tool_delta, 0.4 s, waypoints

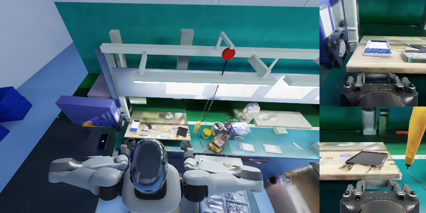R 242 1098 537, 4 47 88, 100 0 -5, 50. L -258 1099 562, 4 47 88, 100 -1 -5, 50. Camera 1193, 1 75 66, 100 -1 0

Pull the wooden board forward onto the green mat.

R482500474500498500459 L483500474499496501458
